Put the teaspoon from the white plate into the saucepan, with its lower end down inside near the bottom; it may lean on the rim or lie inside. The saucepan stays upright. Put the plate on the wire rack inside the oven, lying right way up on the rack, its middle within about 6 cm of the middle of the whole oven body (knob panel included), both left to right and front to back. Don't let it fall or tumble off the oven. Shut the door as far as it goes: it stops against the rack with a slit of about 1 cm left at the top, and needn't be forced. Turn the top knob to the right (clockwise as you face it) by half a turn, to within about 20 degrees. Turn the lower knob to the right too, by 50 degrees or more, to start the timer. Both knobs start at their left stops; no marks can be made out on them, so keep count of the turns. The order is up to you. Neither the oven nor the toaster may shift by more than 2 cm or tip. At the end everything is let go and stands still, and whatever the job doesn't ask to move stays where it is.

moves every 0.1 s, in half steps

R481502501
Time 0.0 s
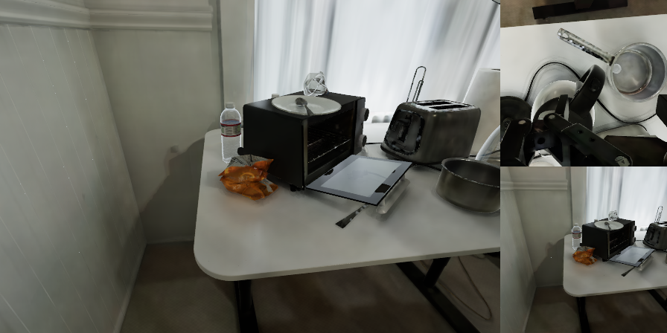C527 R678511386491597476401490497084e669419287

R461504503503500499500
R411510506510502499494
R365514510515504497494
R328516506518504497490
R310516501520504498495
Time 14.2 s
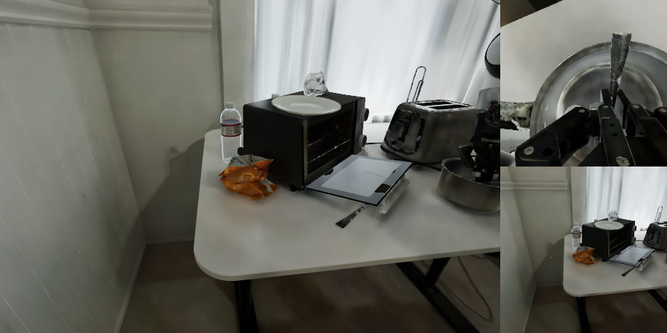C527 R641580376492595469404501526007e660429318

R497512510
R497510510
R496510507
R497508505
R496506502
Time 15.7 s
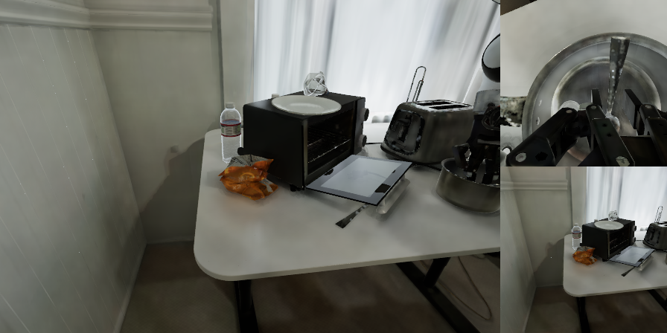C527 R640581378492595470403500526025e659430319

R500420504
R500380504
R484356504503502506500
R468348503509506512500
R436366495517512526500
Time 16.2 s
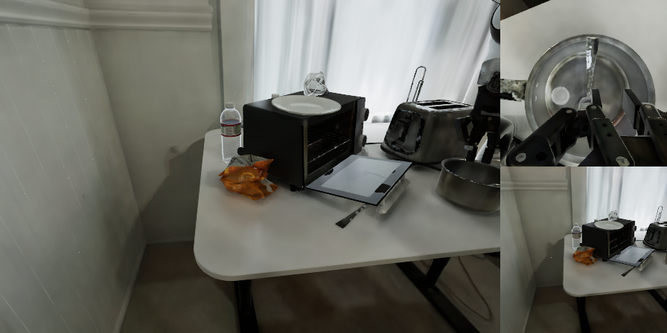C527 R637566382489595473404496526025e660425311

R408388488523514536500
R390410478529516542505
R387424476532518544505
R386434478534520545506
R388436481536520546500
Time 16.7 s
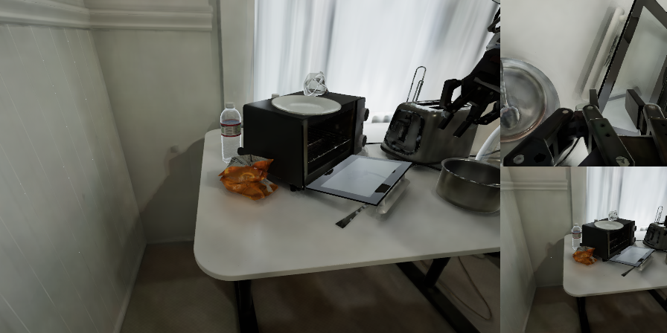C527 R614548384459591491413464533030e661420295

R391442488537520544500
R393446493537520544500
R396456500537520544505
R398462505537520544505
R402474513534520541506
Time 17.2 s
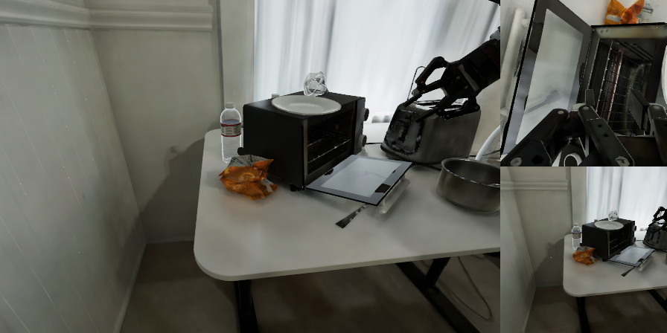C527 R587536385429568520439427531037e660419289

R405482521532520540500
R412496528530518536500
R417502535528516532500
R427506538523512527500
R434508538520510525500
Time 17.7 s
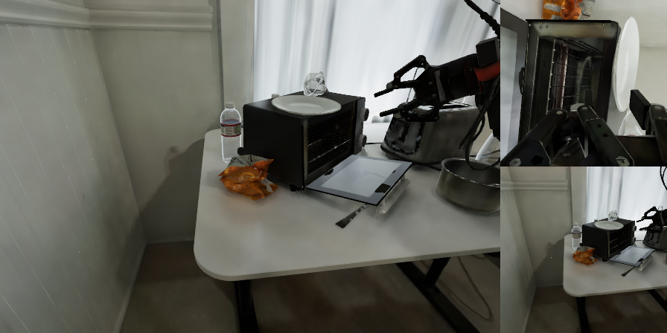C527 R570533389419543539462410521039e656420294

R447508532516508521500
R454506527513506517500
R467506518510504510500
R477504512508504507500
R485502505
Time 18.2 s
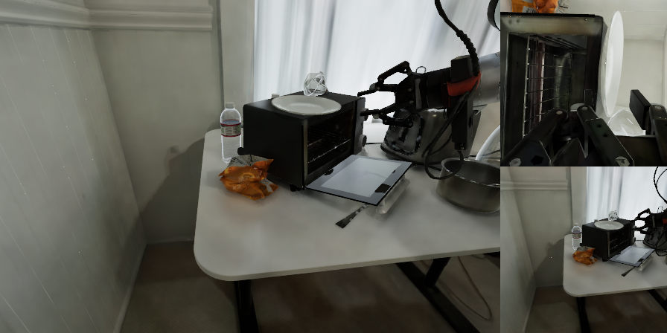C527 R563534393417532546472405515039e652423301

R492502502
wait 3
R499504497
R499504497
hold
hold
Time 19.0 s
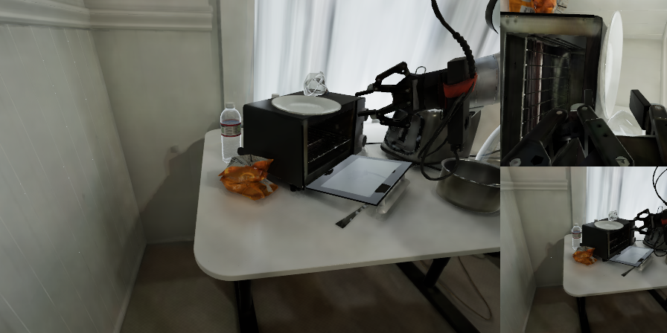C527 R562534393417531546473405515039e652423302

hold
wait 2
R482506511
R468512519
R459516523
R458520524
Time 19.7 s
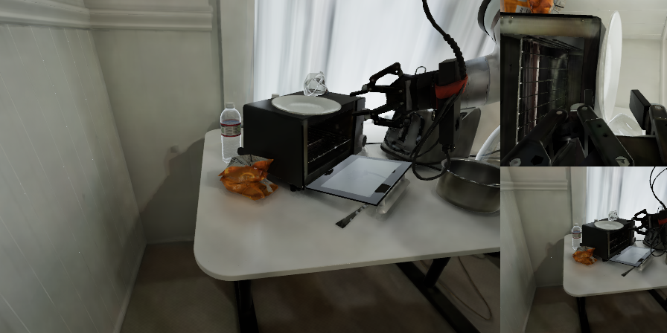C527 R559534395417530546473405514039e650424304

R462522522
R469520521
R478516515
R483512513
R484510512
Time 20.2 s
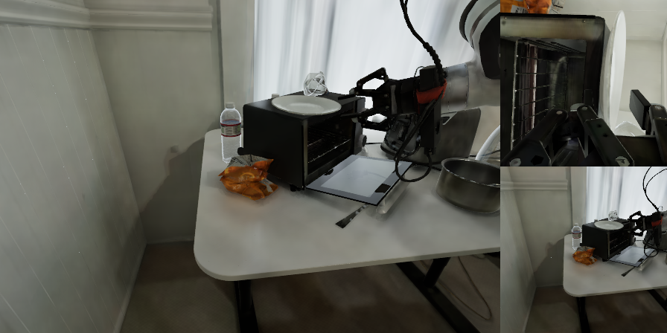C527 R554537397416529546474404514039e647427309

R484510512
R481510512
R482512511
R488512509
R494510506
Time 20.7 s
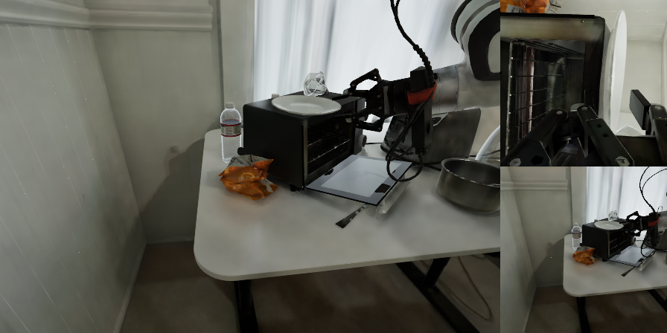C527 R551538399416529546475404514039e646428311

R498508503
R501506503
R501504503
R502504501
hold
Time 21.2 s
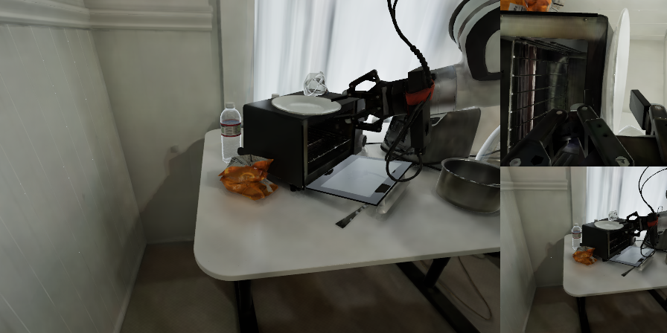C527 R551538399417530546473405514039e646428311

hold
hold
hold
hold
hold
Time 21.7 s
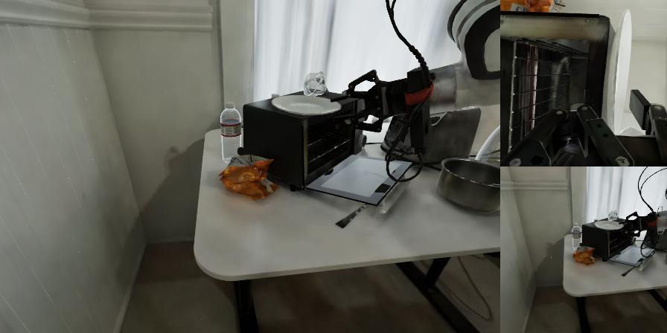C527 R551538399417531546472405515039e645428311

R500500500499500502461
R500500500499500502461
R500500500499500502464
R500500500499500502473
R500500500499500502483
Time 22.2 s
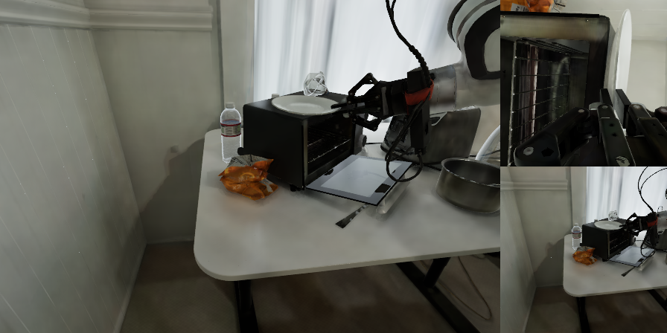C527 R551538399417531546472405515006e645428311

R500500500499500502492
R500500500499500502495
R500500500499500502495
R500500500499500502495
hold
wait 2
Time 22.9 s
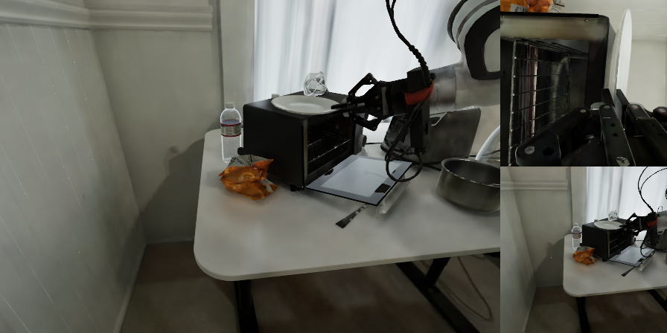C527 R551538399417531546473405515005e645428311

hold
R504492498
R506482494
R519466483
R534448473
R571448453
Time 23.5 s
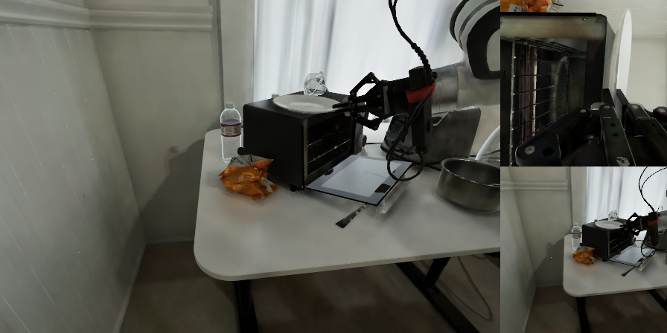C527 R552537399417531546474405517005e647427309

R603450435
R629458422
R642462414
R644464410
R645464409
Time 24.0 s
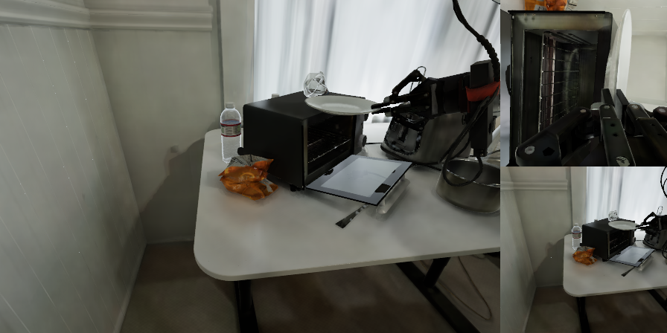C527 R570536390418533546472406518005e654422298

R633474415505498503495
R623482423505498503495
R594512446505498503495
R571540469505498503495
R544564491506496501495
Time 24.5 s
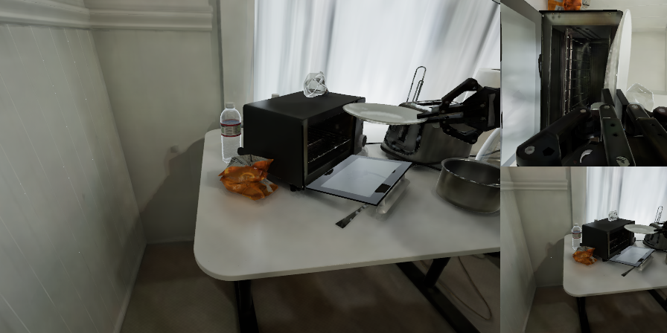C527 R592539379418532547474405519005e661419290

R530582508507496500495
R519586516505494499495
R515586522505494499495
R510570527506496497495
R508556526506496497495
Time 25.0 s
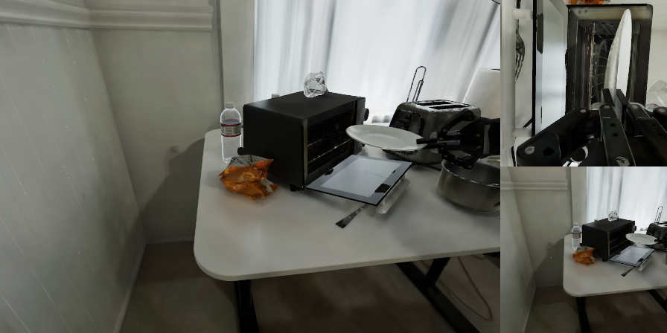C527 R595554380418532547474405519005e658423305

R504536521508496498495
R502520517507496500495
R502506513507496500495
R503496511507496500495
R502490508507496500495
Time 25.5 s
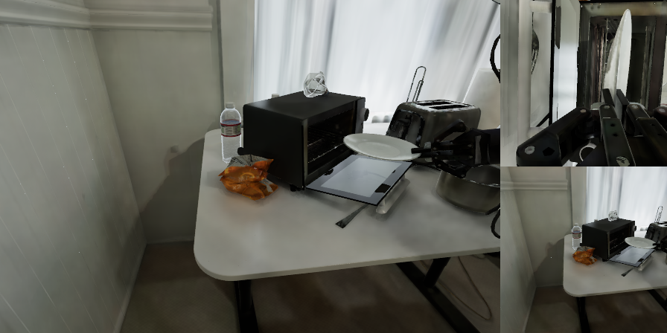C527 R596560382418533547473406519005e656426312

R503488506507496500495
R504488505507496500495
R502488504507496500495
R502490504506498501495
R502492501
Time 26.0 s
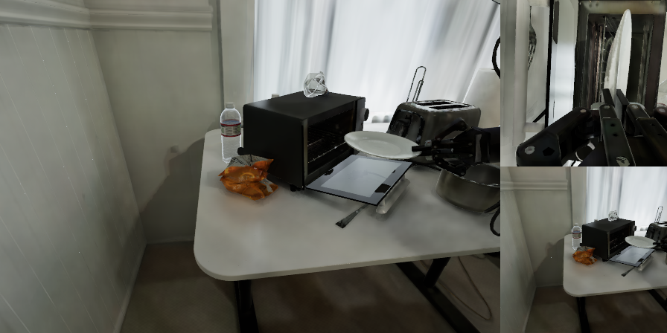C527 R596559383417531547473405516005e657426313

R498494499
R496496495
R496498495
R496498495
hold
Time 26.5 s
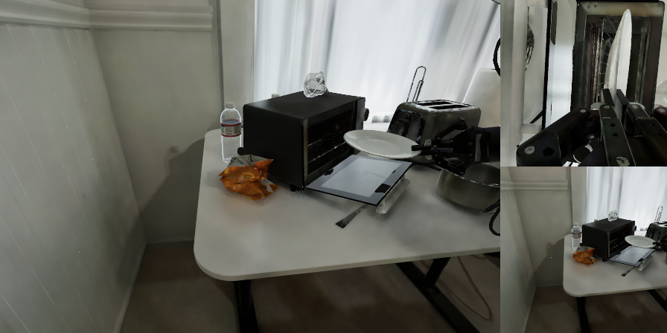C527 R596558383417531546473405515005e657426313

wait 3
R497500505
R490500513
R471500530
R454502547499500497495
R435508569
R423518580496502495495
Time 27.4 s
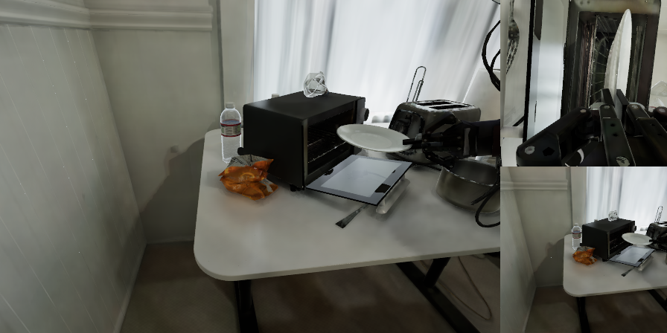C527 R592556387416530546473404513005e656427313

R413526586493502496495
R409534588492502498495
R407536589490502497495
R407538592490502497495
R408540590491504495495
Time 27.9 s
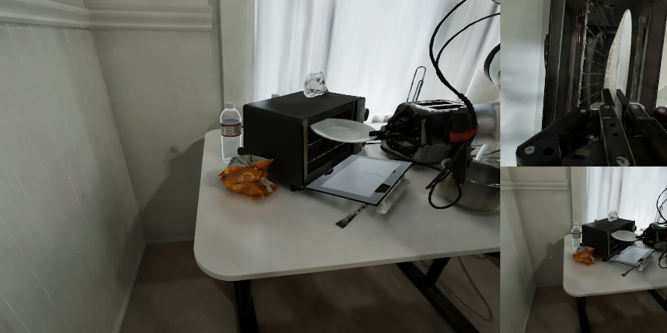C527 R577556402416530546472405513005e650432321

R408538590493504496495
R415540583493504496495
R422540575493504496495
R433542568491504495495
R440542560491504495495
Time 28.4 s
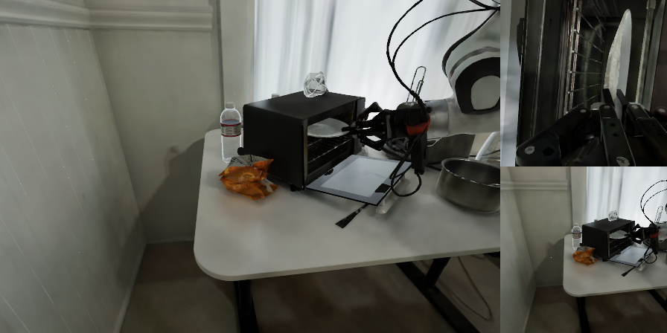C527 R565558415417531546471405513005e644439328

R445544551493504496495
R449546544493504496495
R460550532492504498495
R471552522492504498495
R478548515492504498495
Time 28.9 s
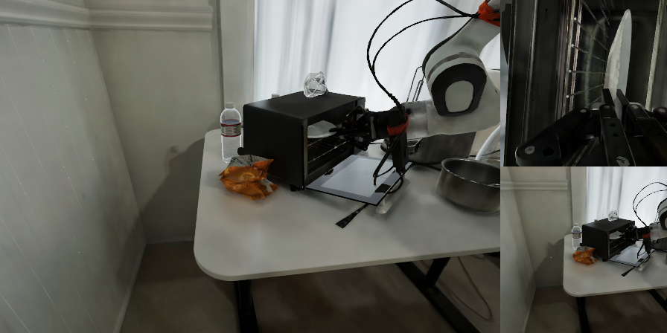C527 R559561421417532545471405514005e641444332

R483542509493504496495
R484534507495504497495
R485526505495504497495
R486524504495504497495
R487524502495504497495
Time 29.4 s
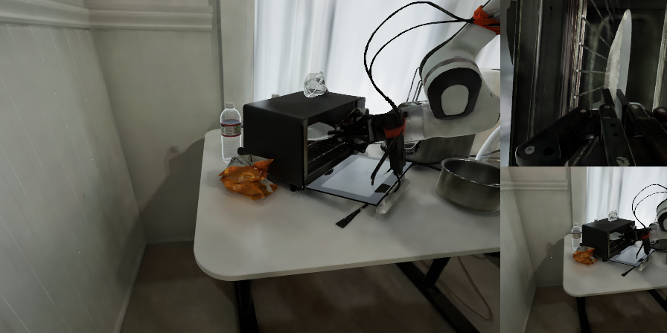C527 R559563422417532545471405514005e641446333

R487524502495504497495
R488522500
R490516501
R498510503
R503504506
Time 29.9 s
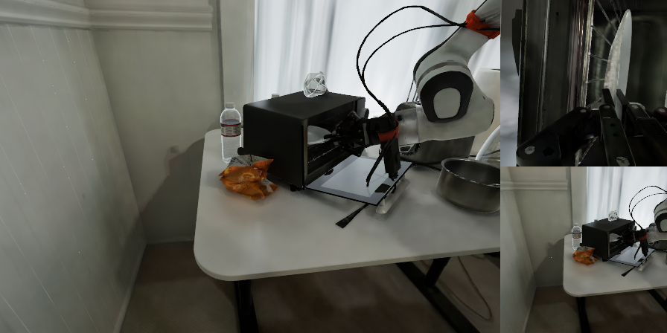C527 R556566421418534546470406517005e638447334

R507500504
R506500501
R504500498
R500500496
R500500496
R500500496
R500500496
R500500496
R500500496
R500500496
R500500496
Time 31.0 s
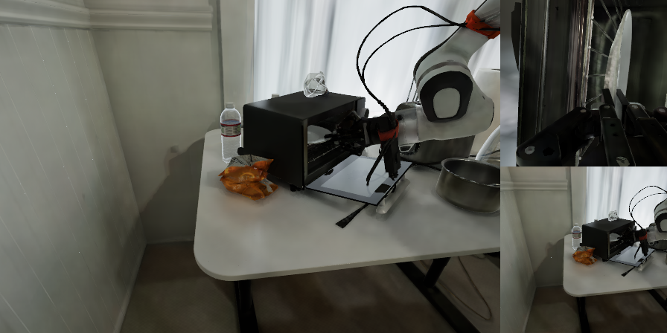C527 R557566422418534546470406517005e638448334

R500498496500498500514
R500494496500498500512
R500494496500498500512
R502494497
R506498494
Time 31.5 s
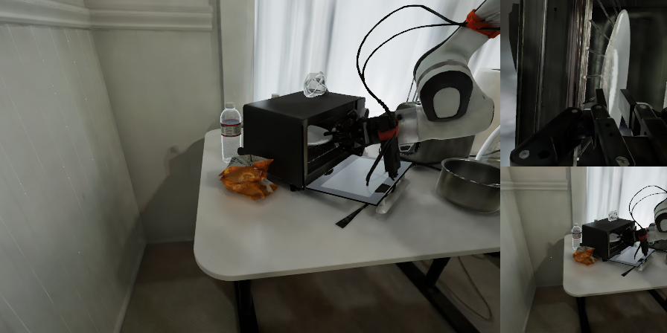C527 R557566422418534546470406517017e639447334

R506498494
R530494480
R553492468
R577486455500498500511
R595480444500498500511
R600478440500498500509
R596482426499498497515
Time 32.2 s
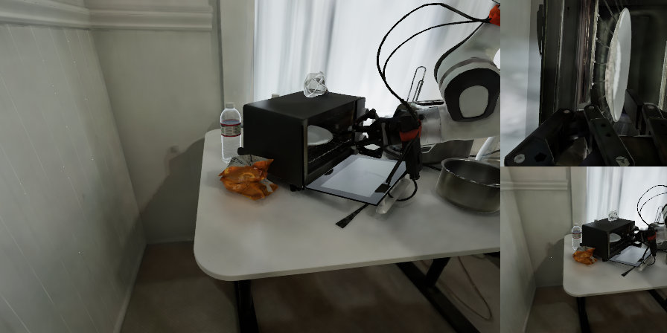C527 R568565417419536547470407519029e642442330

R585476417499498497514
R571468414502496497512
R552466406501496494516
R539468398502498492513
R530472393501498491511
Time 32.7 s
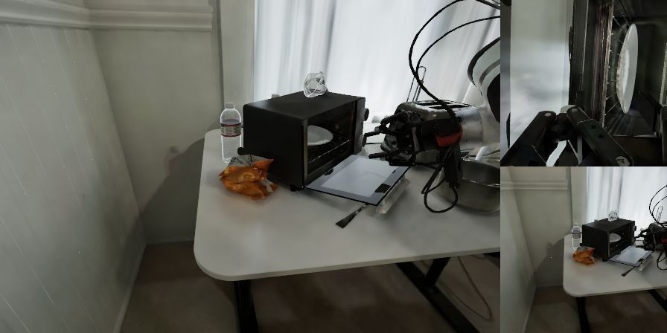C527 R579564402420540546467408523055e647434323

R520474414502500492500
R515478414502500489513
R513480413500502488513
R515482402499502486511
R512480419502502489500
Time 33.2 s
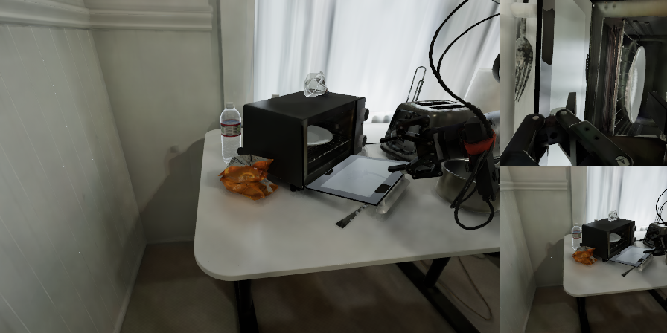C527 R582564386423546545462411527069e649428314

R513482417502502489512
R516486417501502487512
R517490415499502486510
R510516427499500486500
R506538446499500486500
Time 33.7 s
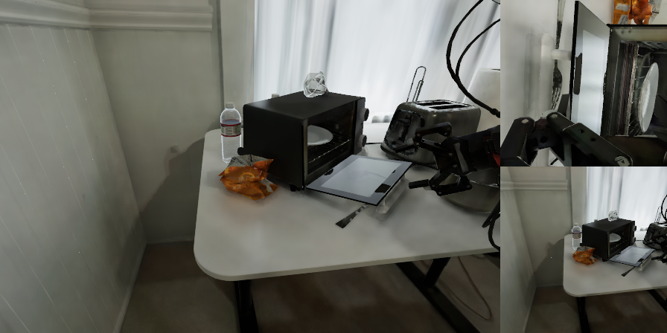C527 R584566372428553544457415531081e650425306

R504536470502498489500
R497548489502498489500
R493554505502498492500
R486558513502498492500
R481554517503498495500
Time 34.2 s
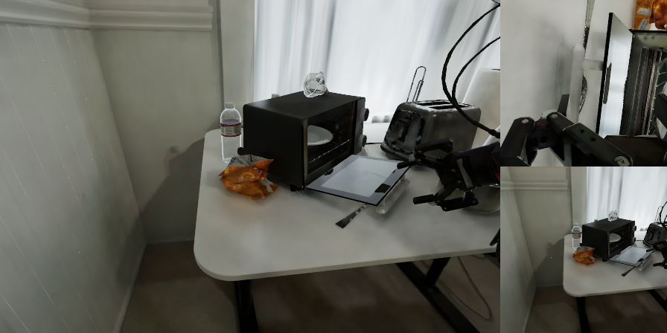C527 R585574368431557543453418533081e647427310

R478546522
R477538524
R477530524
R480526523
R480522523505498499500
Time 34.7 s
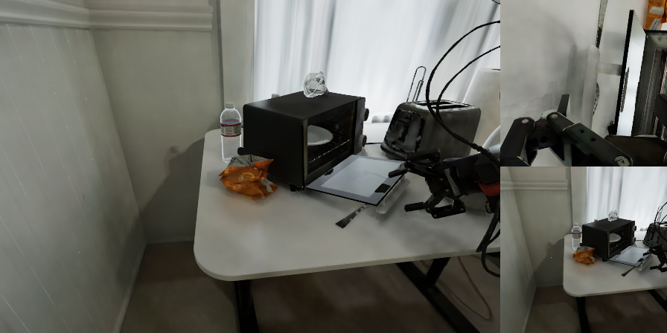C527 R583580370431558543452419533081e644431316

R481522521505498499500
R481520521505498499500
R484516519505498499500
R487512515505498499500
R490506513507498500500
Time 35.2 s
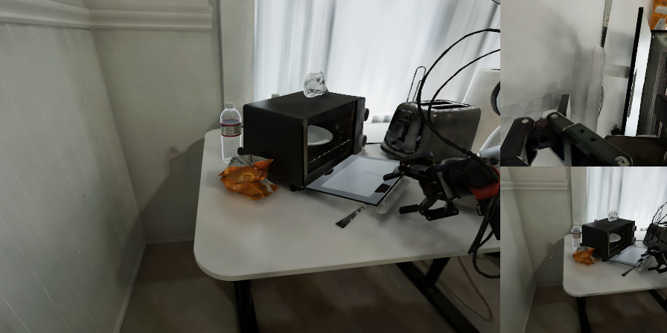C527 R581582371431559542451419533081e643433318

R490504513507498500500
R493502512506500501500
R493502512
R494502510
R496504507
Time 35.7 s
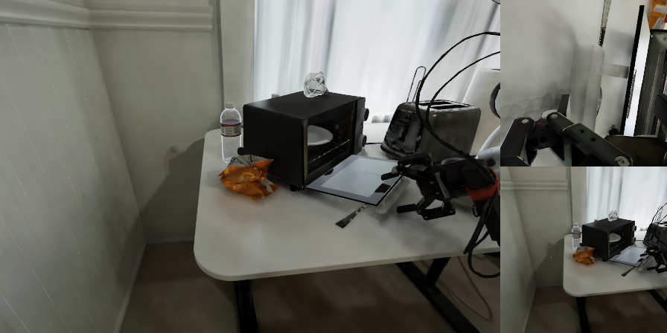C527 R581582372431557544452418531081e642434319

R497502505
hold
hold
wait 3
R494502506
R488504514
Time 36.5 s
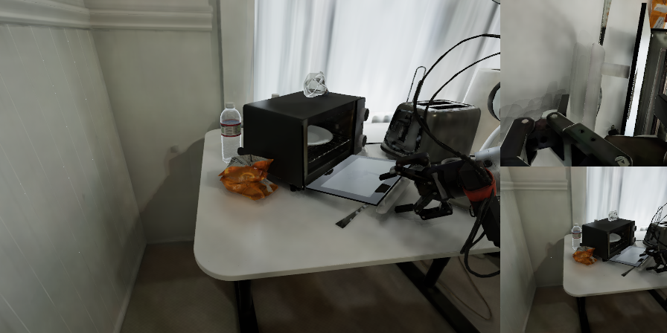C527 R580583373431557544452418531081e642434320

R481504521
R474506524
R477490519
R480476514
R483452509498498499500
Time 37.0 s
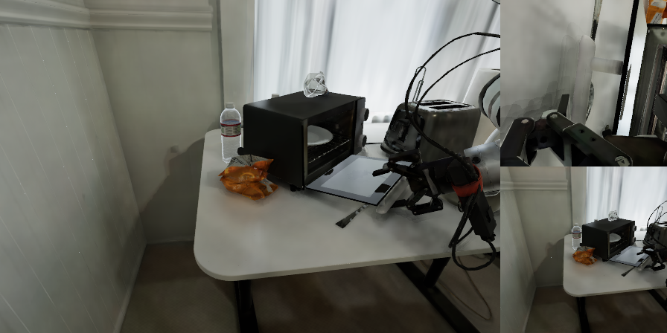C527 R578582377431556545452417530081e641435321

R481426510501498503500
R472394521504500509500
R462368529506498513500
R451350541510498519500
R443344546511498520500
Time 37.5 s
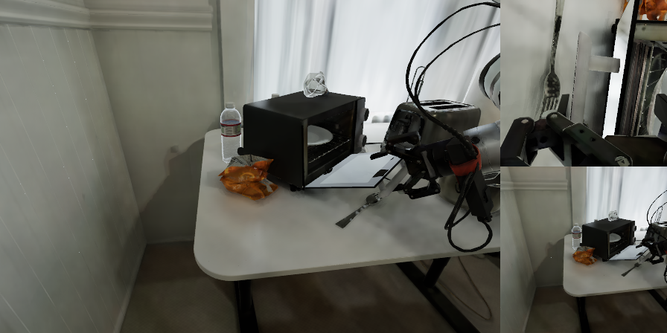C527 R574571381429553546455415529081e644430315

R437352553512496523500
R430366557512496523500
R428388560512496523500
R426408559510496522500
R438434547508496518500
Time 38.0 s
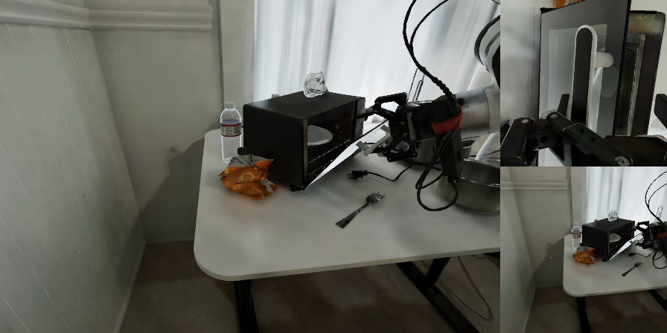C527 R564551392423539551466408520081e646427310

R438450547507496516500
R440466548505496515500
R441476547504496514500
R444486544502496513500
R450492538499496509500
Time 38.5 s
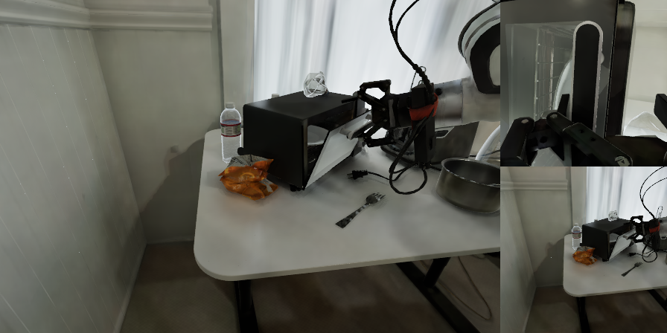C527 R556545400421531552473405515081e645429312

R457494530499496506500
R461494524499496506500
R466496519497498505500
R469498517
R470498515
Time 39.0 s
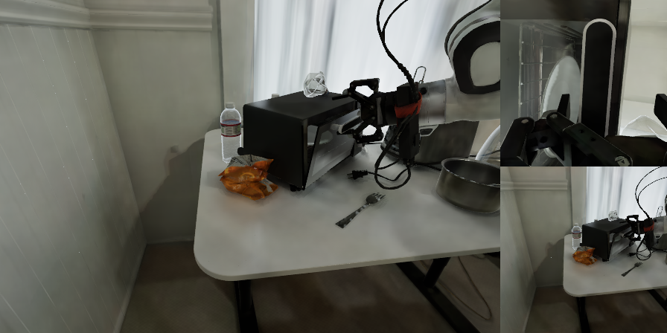C527 R552544404420529552475404514081e643431316

R471498513498498503500
R473500514
R478500510
R481500505
R485500503
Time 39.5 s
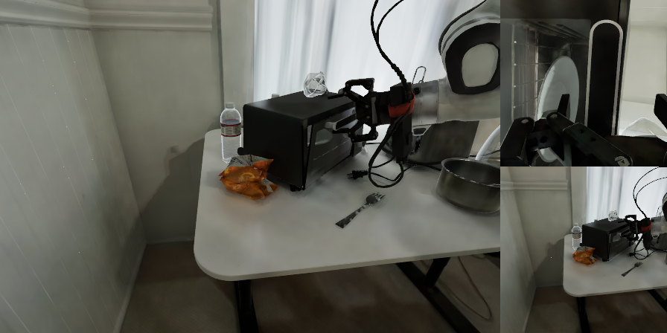C527 R550544406419528552476404514081e642432317

R486500501
R486500501
R486500501
R486500501
R486500501
R486498501
R487498502
R487498502
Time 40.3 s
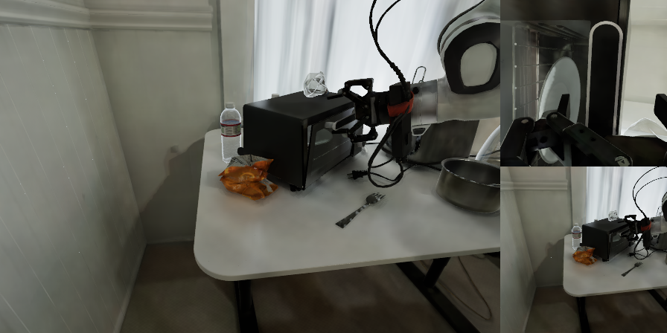C527 R550544406420528552476404515081e641432317

R487498502
R487498502
R487498502
R487496502
R487496502
R487496502
R487496502
R487496502
R517494491
R545492482
R573490470503496499500
R601488478511496493500
R625486487518496485500
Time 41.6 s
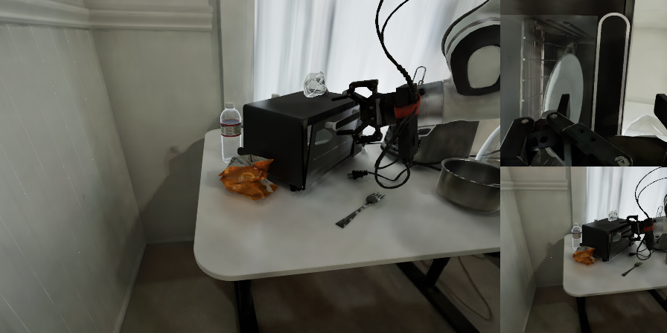C527 R554545406419529551474404514081e643432317

R616482491518498485500
R616478500524496479500
R611480504528494475500
R596484502527494477500
R602486508529494473494
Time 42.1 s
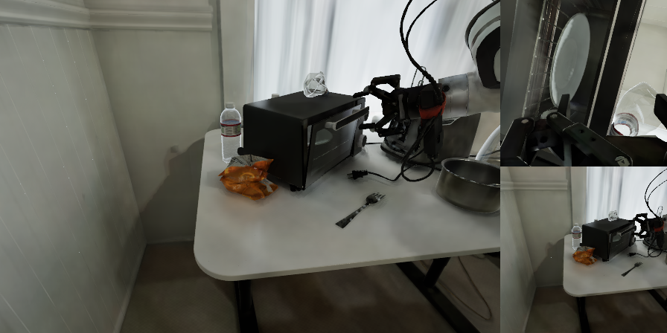C527 R568543411421531553464407502081e647429314

R607490511531494470494
R597492508528494472495
R601492513530494469500
R604494516532494465500
R584494507526496471500
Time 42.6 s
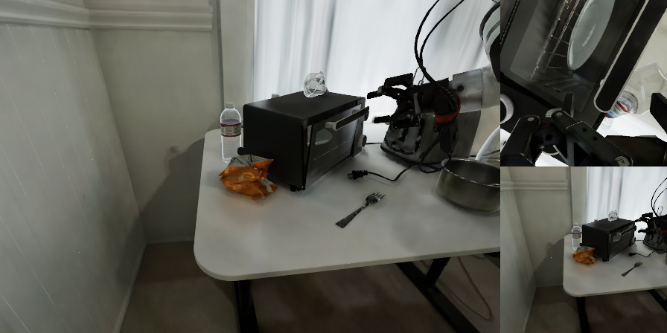C527 R581543417425534556450415485075e650428314

R579498516529496470493
R575502523532494465494
R568512535536492461491
R561520547538492458500
R550528550537492459493
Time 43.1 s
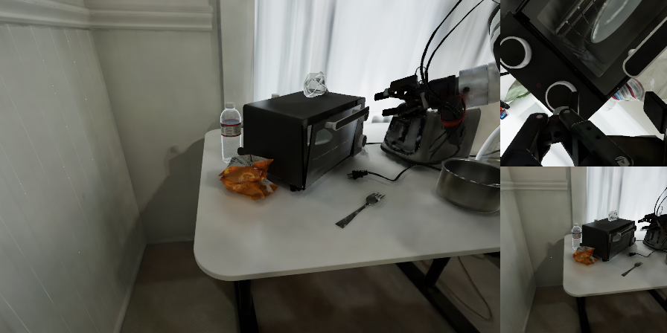C527 R590542426430536562435433465064e651429316

R539536548533494463500
R531536541528496468500
R528530528519500476500
R527524521517500480500
R528520516516500481500
